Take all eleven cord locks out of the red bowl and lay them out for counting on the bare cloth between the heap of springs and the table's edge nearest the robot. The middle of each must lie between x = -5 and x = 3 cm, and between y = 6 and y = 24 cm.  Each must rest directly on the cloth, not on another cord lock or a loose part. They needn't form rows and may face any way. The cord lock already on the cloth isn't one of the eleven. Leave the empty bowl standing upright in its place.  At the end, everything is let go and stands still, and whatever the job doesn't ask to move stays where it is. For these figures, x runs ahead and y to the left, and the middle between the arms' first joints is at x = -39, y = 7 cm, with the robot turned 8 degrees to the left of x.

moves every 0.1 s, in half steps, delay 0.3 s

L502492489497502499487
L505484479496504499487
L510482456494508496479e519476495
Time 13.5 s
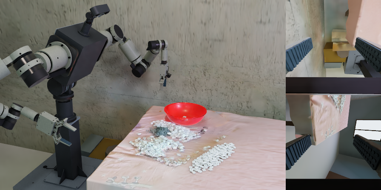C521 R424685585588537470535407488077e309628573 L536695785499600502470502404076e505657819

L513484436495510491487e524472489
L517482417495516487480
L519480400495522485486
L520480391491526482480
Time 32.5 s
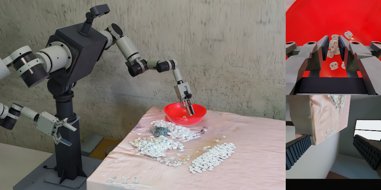C521 R424685585588537470535407488077e309628573 L572703701532587463418506443018e503649777

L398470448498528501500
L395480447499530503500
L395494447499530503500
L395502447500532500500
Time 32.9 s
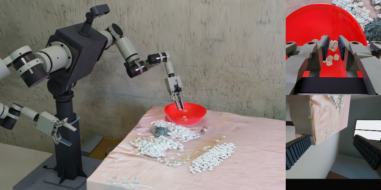C521 R424685585588537470535407488077e309628573 L556693694526587458411505455018e502650775

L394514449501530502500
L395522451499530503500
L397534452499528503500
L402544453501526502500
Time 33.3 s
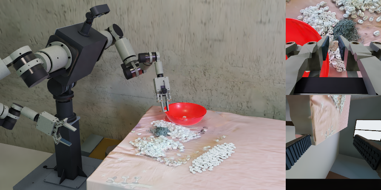C521 R424685585588537470535407488077e309628573 L531692681513587453402503480018e496653769

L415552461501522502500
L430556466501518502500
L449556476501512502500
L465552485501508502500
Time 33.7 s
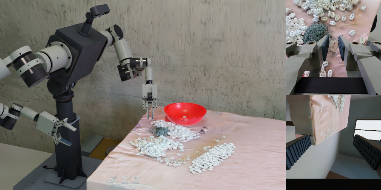C521 R424685585588537470535407488077e309628573 L512698672503587451400502498018e490656765

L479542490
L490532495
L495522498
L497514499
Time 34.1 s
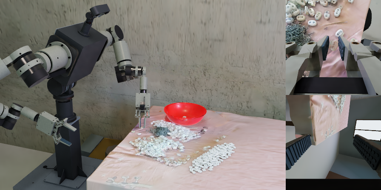C521 R424685585588537470535407488077e309628573 L500710666497587451400500508018e485659764

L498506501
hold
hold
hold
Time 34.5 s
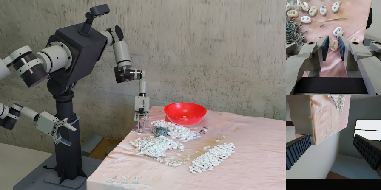C521 R424685585588537470535407488077e309628573 L499715665496587451400500508018e483661764

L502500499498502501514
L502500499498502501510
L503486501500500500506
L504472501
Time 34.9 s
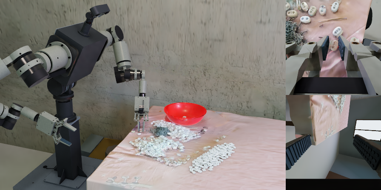C521 R424685585588537470535407488077e309628573 L498715665496587451400500509020e483661764

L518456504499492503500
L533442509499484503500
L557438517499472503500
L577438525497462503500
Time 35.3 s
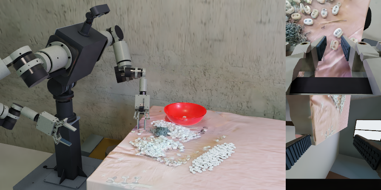C521 R424685585588537470535407488077e309628573 L499712666496587451400500509029e484660764

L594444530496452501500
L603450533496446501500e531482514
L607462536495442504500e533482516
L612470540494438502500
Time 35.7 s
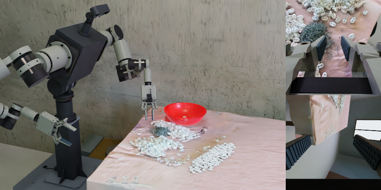C521 R424685585588537470535407488077e309628573 L511699670504587451401498488029e487657764

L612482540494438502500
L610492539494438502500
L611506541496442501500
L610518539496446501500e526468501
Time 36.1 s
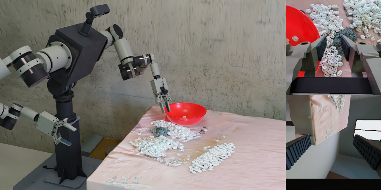C521 R424685585588537470535407488077e309628573 L537691679527585456420495440028e493653765

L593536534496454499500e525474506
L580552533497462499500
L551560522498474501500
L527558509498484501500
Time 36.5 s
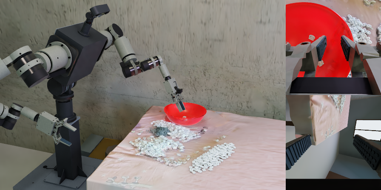C521 R424685585588537470535407488077e309628573 L561693687543584468453491412028e496648764

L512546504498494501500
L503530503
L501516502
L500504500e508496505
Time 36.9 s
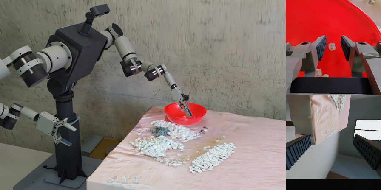C521 R424685585588537470535407488077e309628573 L571705691549584475469490405028e496647764

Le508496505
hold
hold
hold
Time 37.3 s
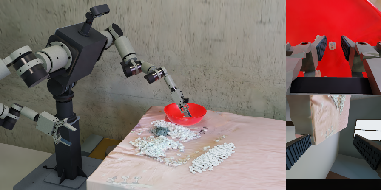C521 R424685585588537470535407488077e309628573 L571708691548584475469490406028e497647765

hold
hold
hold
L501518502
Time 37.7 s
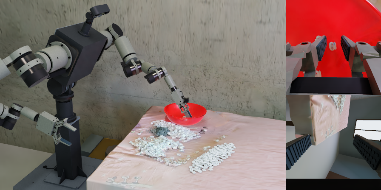C521 R424685585588537470535407488077e309628573 L571708691548584475469490406028e497647765

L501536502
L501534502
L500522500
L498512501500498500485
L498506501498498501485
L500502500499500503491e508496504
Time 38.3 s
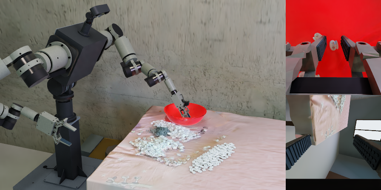C521 R424685585588537470535407488077e309628573 L571713691549584475468490406028e497648765

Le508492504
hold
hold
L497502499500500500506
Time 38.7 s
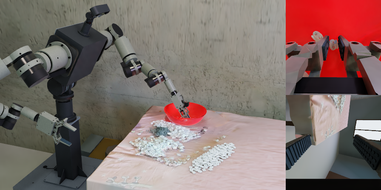C521 R424685585588537470535407488077e309628573 L571714691548584474469489406017e497648765

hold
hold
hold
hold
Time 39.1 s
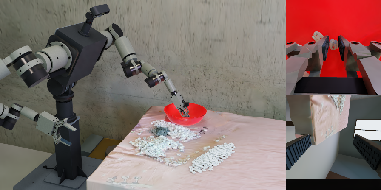C521 R424685585588537470535407488077e309628573 L571714691548584475469489406017e497648765

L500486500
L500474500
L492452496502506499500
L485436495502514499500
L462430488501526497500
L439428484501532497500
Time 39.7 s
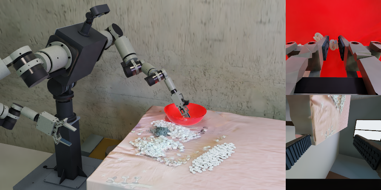C521 R424685585588537470535407488077e309628573 L570710691548584475468490406017e497648766

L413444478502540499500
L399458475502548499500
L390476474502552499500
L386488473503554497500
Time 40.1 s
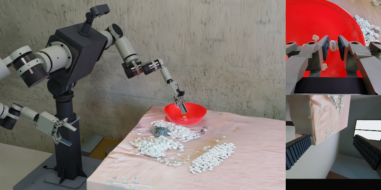C521 R424685585588537470535407488077e309628573 L562697689544584468453491412017e499649769

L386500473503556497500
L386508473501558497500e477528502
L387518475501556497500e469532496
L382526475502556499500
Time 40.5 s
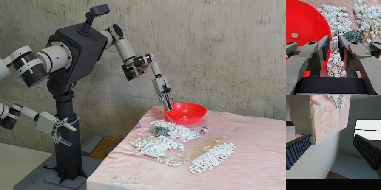C521 R424685585588537470535407488077e309628573 L536690682528584454420494440017e497655773

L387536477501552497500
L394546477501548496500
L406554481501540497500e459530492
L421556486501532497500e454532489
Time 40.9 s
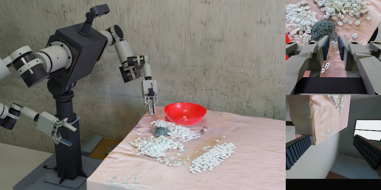C521 R424685585588537470535407488077e309628573 L512694677508584446403496478017e492660773

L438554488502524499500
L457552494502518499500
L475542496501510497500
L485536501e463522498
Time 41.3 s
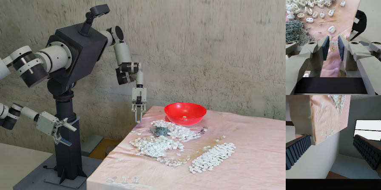C521 R424685585588537470535407488077e309628573 L494705673496584446400499505017e485666773

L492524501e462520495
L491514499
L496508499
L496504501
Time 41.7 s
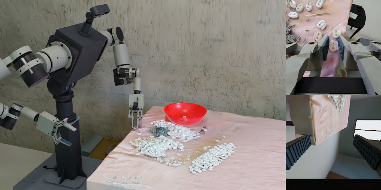C521 R424685585588537470535407488077e309628573 L490713672494584447401500511017e481669773

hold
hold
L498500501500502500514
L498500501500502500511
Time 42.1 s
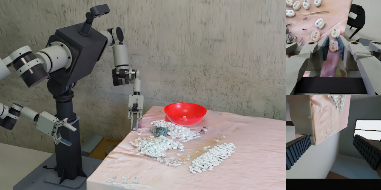C521 R424685585588537470535407488077e309628573 L489715672494584447401500511017e479670773

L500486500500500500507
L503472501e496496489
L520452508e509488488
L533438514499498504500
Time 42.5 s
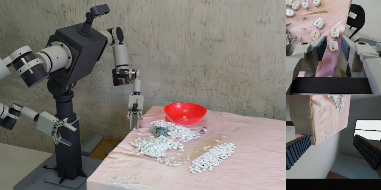C521 R424685585588537470535407488077e309628573 L489714672494584447401500511028e479670773

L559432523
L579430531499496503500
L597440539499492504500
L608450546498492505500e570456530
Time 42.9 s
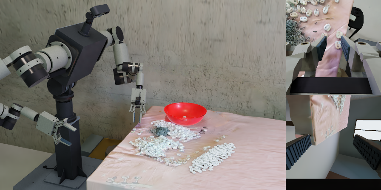C521 R424685585588537470535407488077e309628573 L493706674493584447401498511028e481667771

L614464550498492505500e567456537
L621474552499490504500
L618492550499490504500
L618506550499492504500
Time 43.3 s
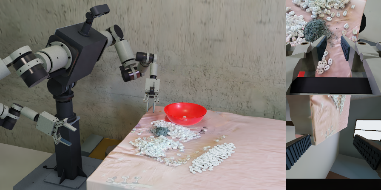C521 R424685585588537470535407488077e309628573 L515692684492584446400494506028e495658775

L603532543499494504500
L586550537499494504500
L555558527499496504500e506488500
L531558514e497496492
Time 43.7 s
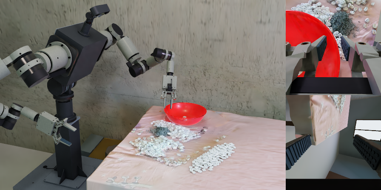C521 R424685585588537470535407488077e309628573 L537691693492583445400490500028e505650781

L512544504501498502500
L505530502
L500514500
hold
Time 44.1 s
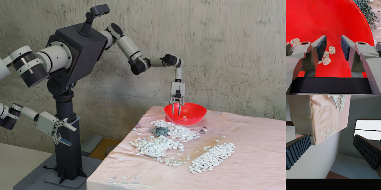C521 R424685585588537470535407488077e309628573 L551705699492583445401488497028e507647782

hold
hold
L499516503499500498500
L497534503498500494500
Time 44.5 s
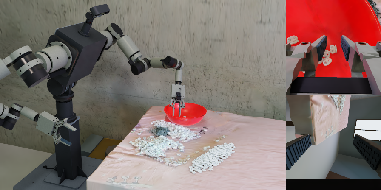C521 R424685585588537470535407488077e309628573 L551707699492583445401488497028e506648782

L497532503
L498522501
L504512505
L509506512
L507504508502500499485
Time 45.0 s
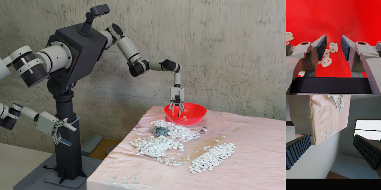C521 R424685585588537470535407488077e309628573 L551713700494583444401490496028e505651783

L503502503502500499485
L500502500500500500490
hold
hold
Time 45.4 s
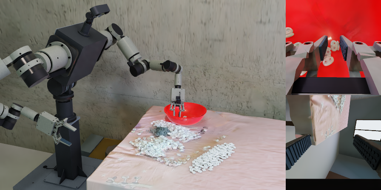C521 R424685585588537470535407488077e309628573 L552714701494583444401490496020e505651783

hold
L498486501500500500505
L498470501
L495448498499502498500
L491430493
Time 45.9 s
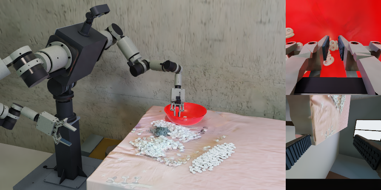C521 R424685585588537470535407488077e309628573 L552714701494583444401490496017e505650783

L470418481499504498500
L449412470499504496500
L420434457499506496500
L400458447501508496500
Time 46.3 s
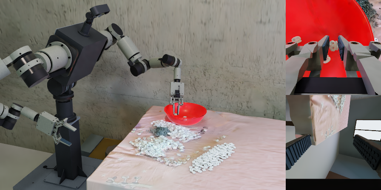C521 R424685585588537470535407488077e309628573 L549702700494583445400491498017e505650783

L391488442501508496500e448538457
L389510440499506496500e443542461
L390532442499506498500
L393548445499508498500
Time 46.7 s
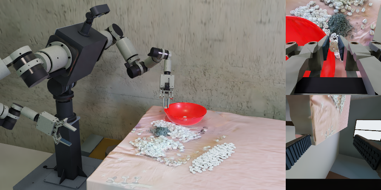C521 R424685585588537470535407488077e309628573 L534690692494583445400494501017e502652779

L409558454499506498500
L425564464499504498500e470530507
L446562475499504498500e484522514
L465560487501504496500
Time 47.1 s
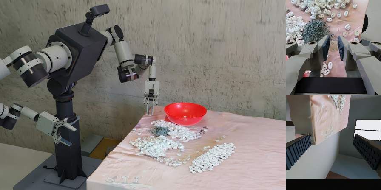C521 R424685585588537470535407488077e309628573 L509697678494583445400497506017e488662772

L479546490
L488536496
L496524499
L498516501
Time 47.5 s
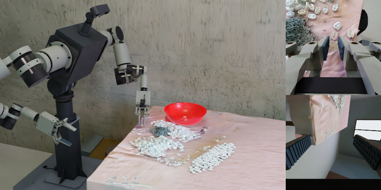C521 R424685585588537470535407488077e309628573 L499710673494583445400499509017e483667773

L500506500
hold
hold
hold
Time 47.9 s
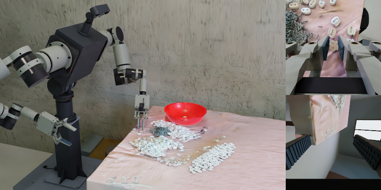C521 R424685585588537470535407488077e309628573 L498714673494583445400499509017e481669774

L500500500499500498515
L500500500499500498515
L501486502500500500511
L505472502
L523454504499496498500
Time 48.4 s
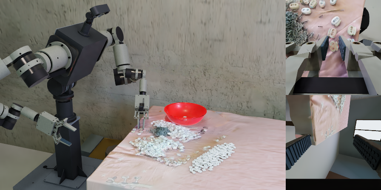C521 R424685585588537470535407488077e309628573 L498714673495583445400500509025e481669774

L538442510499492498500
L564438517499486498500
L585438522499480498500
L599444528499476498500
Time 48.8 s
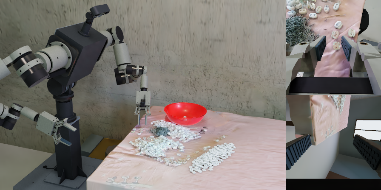C521 R424685585588537470535407488077e309628573 L500709674495583445400500508031e483667773

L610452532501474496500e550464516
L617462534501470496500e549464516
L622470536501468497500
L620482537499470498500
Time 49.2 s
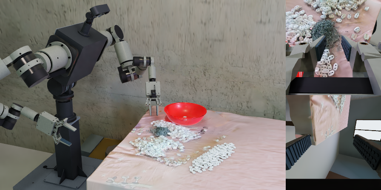C521 R424685585588537470535407488077e309628573 L520695679505583445400501492031e491661773

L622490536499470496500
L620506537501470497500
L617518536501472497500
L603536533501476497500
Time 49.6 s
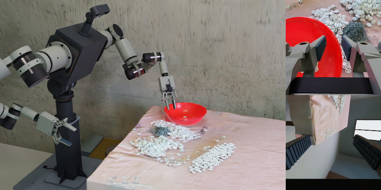C521 R424685585588537470535407488077e309628573 L542690686517583447404502472031e499655776

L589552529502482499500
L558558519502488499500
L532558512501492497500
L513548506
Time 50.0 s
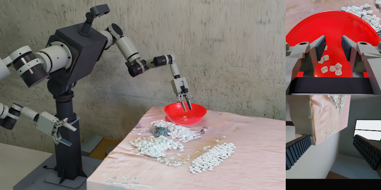C521 R424685585588537470535407488077e309628573 L569696694529583453412504452031e504649777

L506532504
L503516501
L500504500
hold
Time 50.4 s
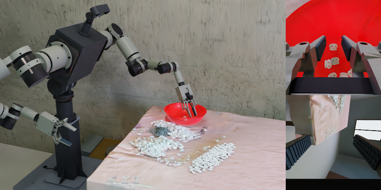C521 R424685585588537470535407488077e309628573 L576707696532583455415505447031e504648777

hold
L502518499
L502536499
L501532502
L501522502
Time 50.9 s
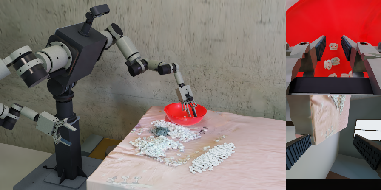C521 R424685585588537470535407488077e309628573 L576708696533583455415505447031e504648777

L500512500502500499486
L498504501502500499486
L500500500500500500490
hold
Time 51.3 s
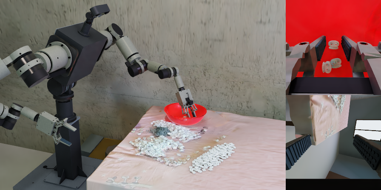C521 R424685585588537470535407488077e309628573 L576714696533583455415505447031e503649776

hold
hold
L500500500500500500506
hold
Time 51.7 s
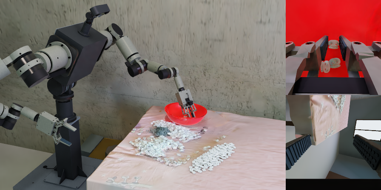C521 R424685585588537470535407488077e309628573 L576714696532583455415505447021e503649776

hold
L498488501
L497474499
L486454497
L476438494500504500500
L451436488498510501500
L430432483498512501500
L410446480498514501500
